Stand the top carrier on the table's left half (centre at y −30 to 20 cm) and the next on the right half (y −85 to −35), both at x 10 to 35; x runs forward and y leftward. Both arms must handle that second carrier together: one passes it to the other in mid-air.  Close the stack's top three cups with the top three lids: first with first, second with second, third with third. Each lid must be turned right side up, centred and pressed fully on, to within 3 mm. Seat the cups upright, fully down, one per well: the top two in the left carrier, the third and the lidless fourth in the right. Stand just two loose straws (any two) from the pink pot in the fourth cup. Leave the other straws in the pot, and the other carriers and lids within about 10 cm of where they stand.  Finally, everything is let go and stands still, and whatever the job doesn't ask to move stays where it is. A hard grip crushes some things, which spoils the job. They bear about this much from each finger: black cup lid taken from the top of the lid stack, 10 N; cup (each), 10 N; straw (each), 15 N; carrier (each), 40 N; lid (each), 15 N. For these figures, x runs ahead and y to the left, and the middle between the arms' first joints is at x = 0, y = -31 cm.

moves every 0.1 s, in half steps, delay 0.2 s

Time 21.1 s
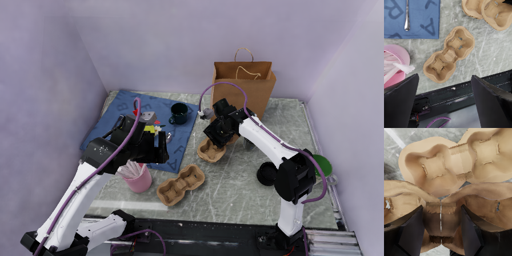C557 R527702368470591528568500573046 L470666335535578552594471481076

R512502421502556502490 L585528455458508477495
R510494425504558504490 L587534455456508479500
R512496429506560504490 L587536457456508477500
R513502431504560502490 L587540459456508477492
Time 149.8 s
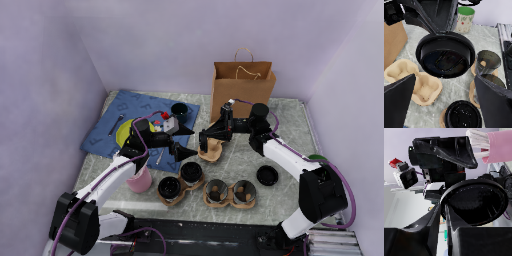C557 R510658353400503507502599489009 L503666348599504513513495401086

L502478494506502498500
L500480496506500498500
L500482498
L500488502
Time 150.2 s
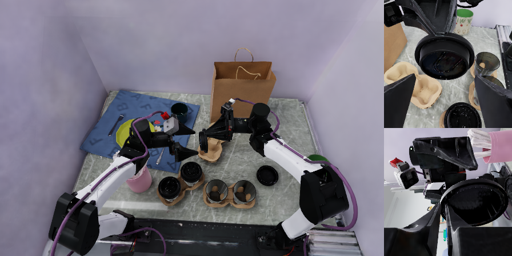C557 R510657352400502507501600490009 L503665347599502512512496401086

L500492504
L500494504
L500494504
L500496504
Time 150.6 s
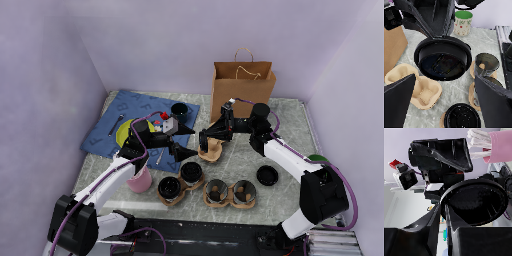C557 R510657352400502507501600490009 L503663347599501512512498401086

hold
hold
L500504502
L500504502
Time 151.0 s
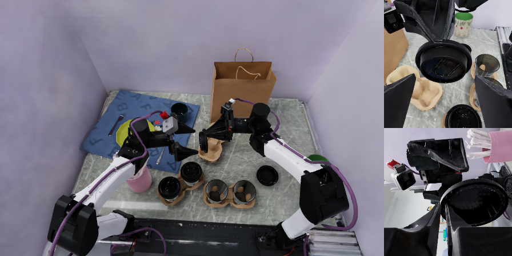C557 R510657352400502507502600490009 L503662347599501512512499401086

L500504502
L500504502
L500504502
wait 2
L509504507496502500500
L515504511
L521502512494504498500
L517500509494502498500
L516496505
L516492503500502496500
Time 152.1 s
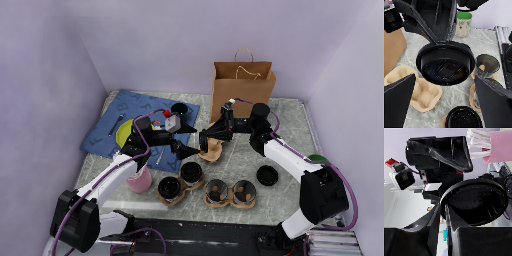C557 R510657352400502507502599490009 L505664348599502510510496401086

L520492502
L518494505
L512494505
L506492506
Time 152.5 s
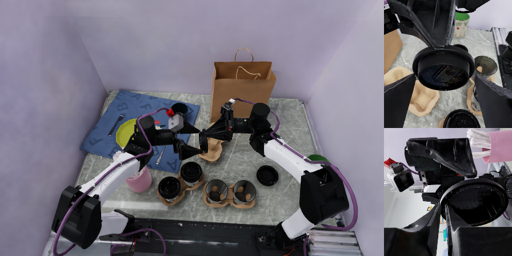C557 R510657352400502507502599490009 L508664348600502508508494401086

L502490506
L502490506
L502492504
L502492504
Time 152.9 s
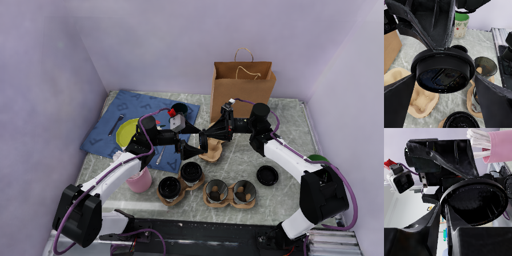C557 R510657352400502507502599490009 L509664348600502508508494401086

L502496502
hold
hold
hold
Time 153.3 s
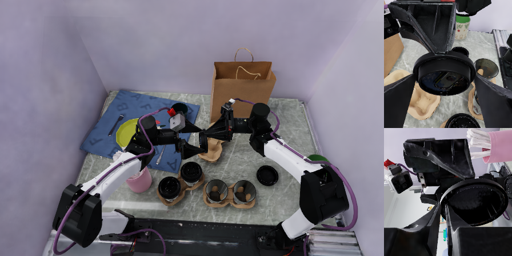C557 R510657352400502507502599490009 L509663348600500509509495401086

L500502500500502502482
L500502500500502502482
L500502500500502502487
hold
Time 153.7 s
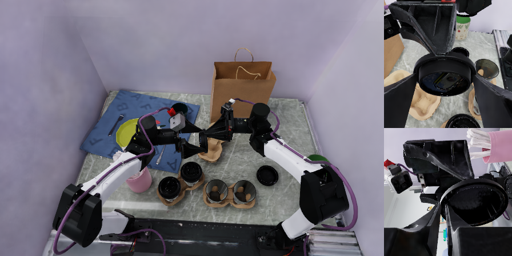C557 R510657352400502507502599490009 L509663349600500509509495401078

hold
hold
L498504500500500500506
hold
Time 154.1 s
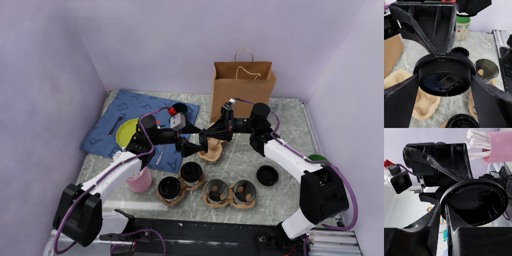C557 R510657353400502507502599490009 L509663349600501509509495401073

hold
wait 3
R500500500500498500518
R500500500500498500518
R500500500500498500514
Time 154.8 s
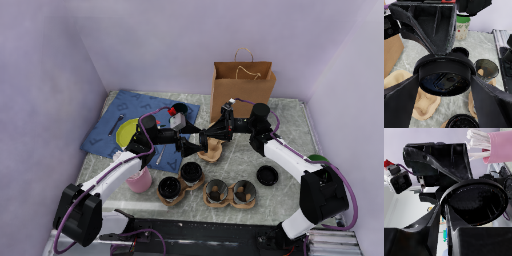C557 R510657353400502507502599490011 L509663349600501509509495401073

L500504498
L500504498
L500506498
L500506498
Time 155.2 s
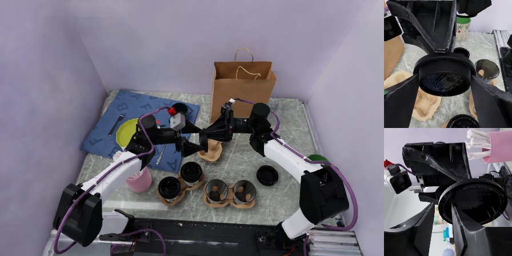C557 R510657352400502507502599490026 L509662349600500509509496400073

L500506498
hold
R522496500
R546496498
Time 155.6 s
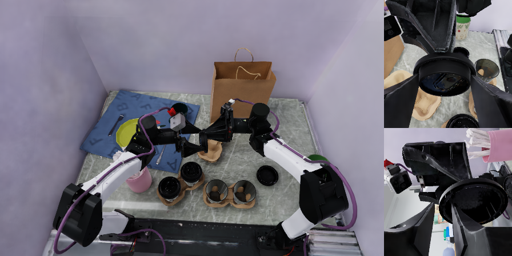C557 R510658352400503506502599490026 L509663349600500509509495401073

R570496495502502498500
R586496491502504496500
R590504473507508481500 L505508488503506514500
R591510457510512469500 L512518477508512527500
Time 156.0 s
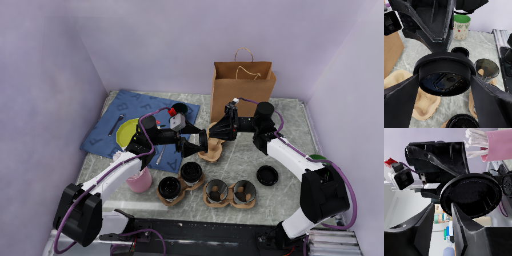C557 R516658354400503507502599490026 L509663349600501509509495401073

R588510449513516459500 L517524467513516541500
R588506451516516453500 L521518460518520547500
R591516453516520449500 L517528459518520551500
R593526453514522445500 L513544461514518555500
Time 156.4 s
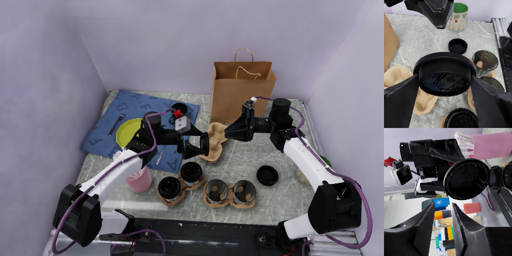C557 R529657352402514515513599495026 L511665346599511504504500400073

R594532450510522445500 L509554459513516557500
R592526451512522445500 L507554457515516557500
R593520453514522445500 L503546458517518557500
R593518453516522445500 L501540460516518555500
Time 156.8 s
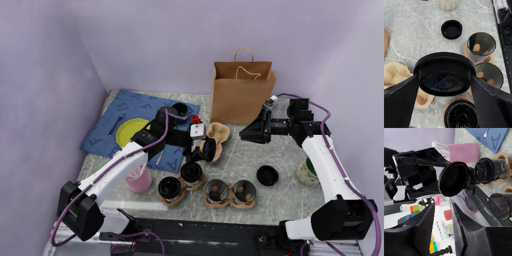C557 R543658350411534529536593501026 L516669340594533496493508401073

R593514455516522445500 L501536462518518555500
R593512457516522445500 L499538460518518555500
R593512461516522445500 L497534460518518555500
R595510462516522445500 L497532462518518555500
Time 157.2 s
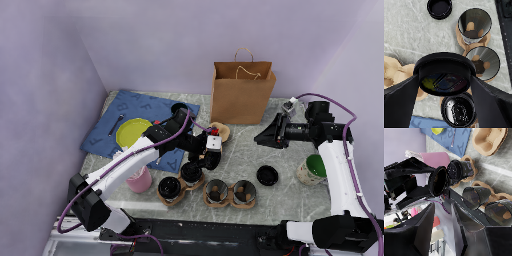C557 R557659345425551542558582502026 L519675334582556491481512403073

R595510464516524445500 L495530464518516555500
R597508464518524444500 L495530464518516555500
R598506466518524446514 L493528464520516555500
R598506466518524446514 L491526467520516553500
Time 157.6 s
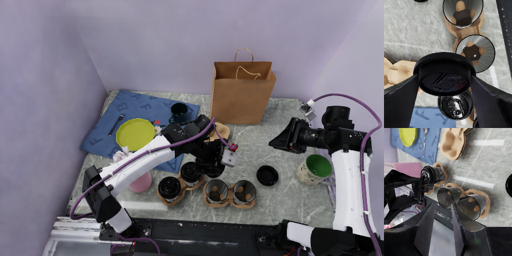C557 R570660342445563555576565501026 L522680328565575489468514406073

R598508468516524447510 L491526467520518553500
R596510468516524447500 L489526467520518553500
R598516470514524447500 L487526467522518554500
R598518472514526447500 L483528467522516556500
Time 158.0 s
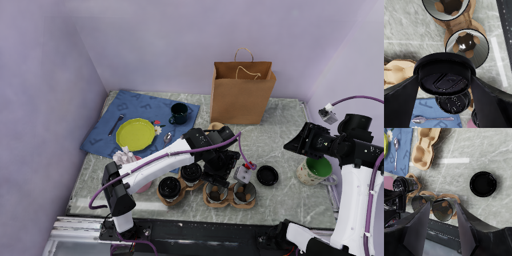C557 R584658338469567567589545497040 L525686323545589491456513411073

R575512486511518459500 L476514480517512543500
R570508493513516461500 L476510482515510539500
R568504497513516465500 L477506486515510535500
R570508495513516465500 L487502483515510533500
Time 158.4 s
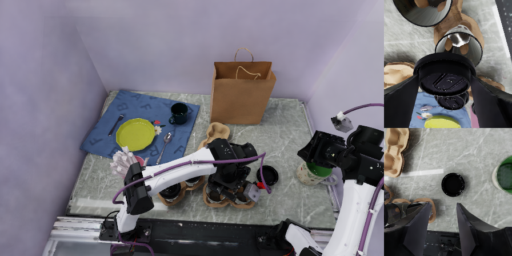C557 R596659333492567574596524489040 L527692317521598496444509417073

R554502496512514471500 L489502483510510525500
R546500496510512475500 L483506485506506524500
R542500499508510477500 L479506494504504520500
R542504497508512479500 L482506495503502518500
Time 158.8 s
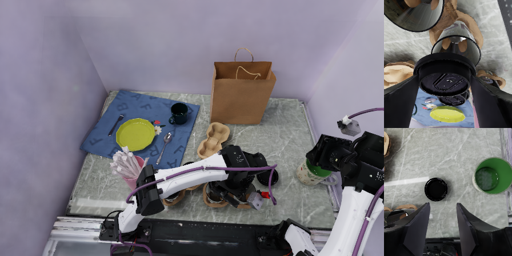C557 R602660331503565576598514484040 L528695315512599501440508420073

R540504497509510481500 L485508493503502516500
R536502497509510483500 L487506489501504516500
R534500497509510483500 L489504489501504514500
R532500499507510483500 L489504491501504514500
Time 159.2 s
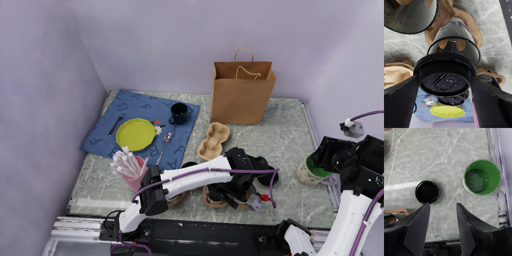C557 R607661330511562578598507481040 L528698315505600502439505421073

R530502500507508485500 L487500491501502512500
R526502500505508488500 L485494493501502510500
R520502500505506490500 L485488493501502508500
R514502503503504492500 L485486493501502508500
